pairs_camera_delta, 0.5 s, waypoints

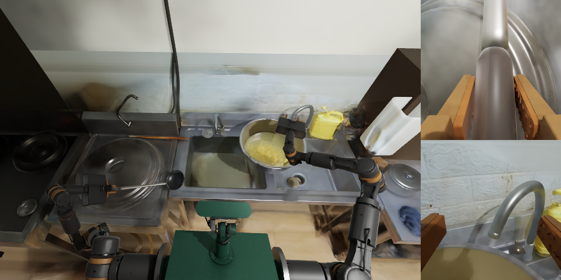R 457 -127 1174, 34 -60 73, 94 27 -22, 55. L -497 253 1076, 45 19 87, 16 94 -29, 22. Camera 1381, -1 -64 -77

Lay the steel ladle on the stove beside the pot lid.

R: grip=-1 | L: position x=-92 y=+103 z=+16 rotation rx=-8.5 ry=+10.0 rz=+1.9 grip=-22
